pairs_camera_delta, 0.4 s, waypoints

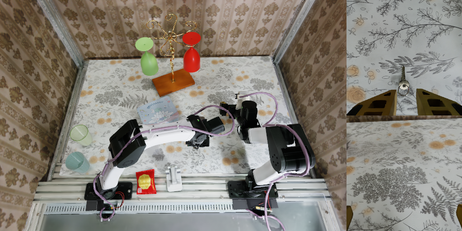R 296 -59 1018, -6 -56 82, 100 -4 4, 100. L 103 114 947, 7 23 97, 100 4 -8, 17. Camera 938, -3 -49 -87

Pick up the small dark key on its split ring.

R: position x=+0 y=+0 z=+0 | L: position x=-2 y=+7 z=+1 rotation rx=-1.8 ry=-1.9 rz=+1.0 grip=-1
